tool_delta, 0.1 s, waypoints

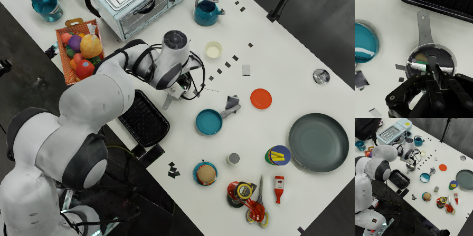R -6 1072 403, -1 100 -1, -85 0 53, 12. Camera 1179, 0 97 23, 100 0 0

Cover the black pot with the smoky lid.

R492499507501499499488
